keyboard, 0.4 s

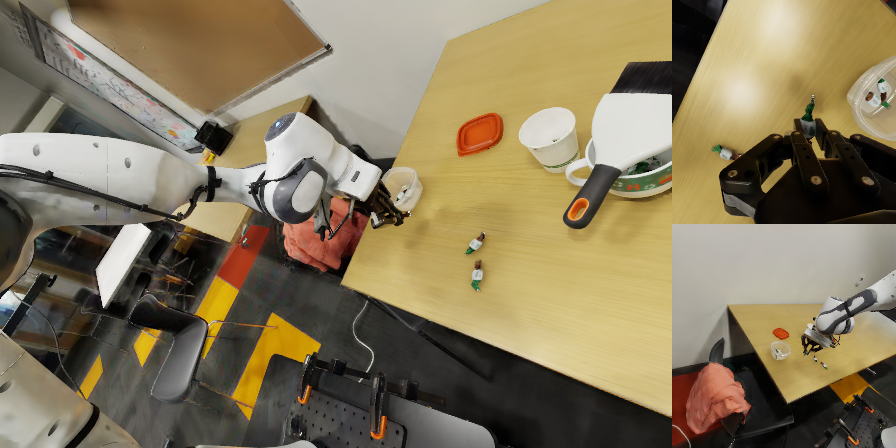R -289 520 459, -1 100 3, 1 -3 100, 20. Camera 636, -54 59 61, 74 67 0

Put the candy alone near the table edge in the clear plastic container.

> a4 r2 w60 q4 x20
